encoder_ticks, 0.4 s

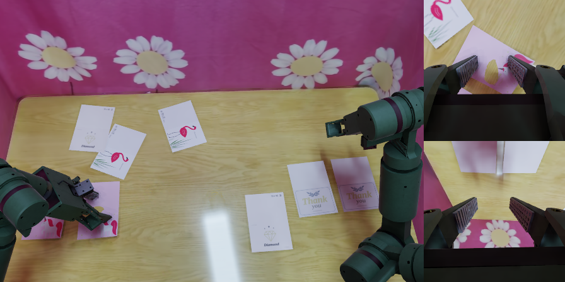R joints -67 112 -116 121 -24 -129 11, 472 -316 113, 37 1 -93, -3 100 0, 61. L joints -100 -87 123 -129 -19 120 16, 374 276 15, 13 -24 -96, -88 -47 0, 59. Camera 54 36 929, 46 -4 -89, -10 -100 0
1282,3323,723,3425,1773,583,2173,61,905,1061,3450,576,1835,3419,2234,59

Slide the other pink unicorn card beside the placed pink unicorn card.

1282,3323,723,3425,1773,583,2173,60,895,1068,3429,587,1827,3424,2236,60
